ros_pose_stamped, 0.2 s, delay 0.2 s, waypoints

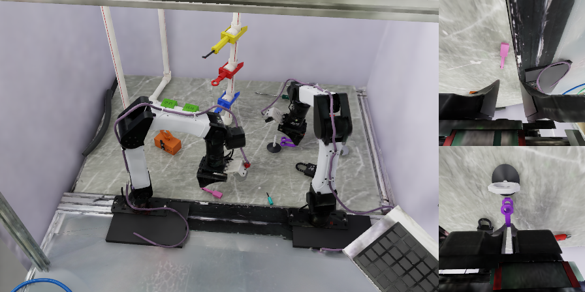R 313 -236 65, 3 18 -98, 99 -15 0, 10. L 81 83 88, -12 -2 -99, -98 18 12, 49. Camera -740 -45 1165, 67 7 -74, 9 -100 -1
right_pose: {position: {x: 0.3126, y: -0.2359, z: 0.0654}, orientation: {x: -0.757, y: -0.647, z: -0.069, w: 0.060}}
right_gripper: {position: 0.0097}
left_pose: {position: {x: 0.0812, y: 0.0825, z: 0.0885}, orientation: {x: 0.639, y: -0.766, z: -0.031, w: 0.053}}
left_gripper: {position: 0.0494}

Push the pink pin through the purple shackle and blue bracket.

right_pose: {position: {x: 0.3118, y: -0.2358, z: 0.0654}, orientation: {x: -0.755, y: -0.649, z: -0.067, w: 0.064}}
right_gripper: {position: 0.0000}
left_pose: {position: {x: 0.0814, y: 0.0524, z: 0.0733}, orientation: {x: 0.568, y: -0.823, z: -0.001, w: 0.020}}
left_gripper: {position: 0.0479}
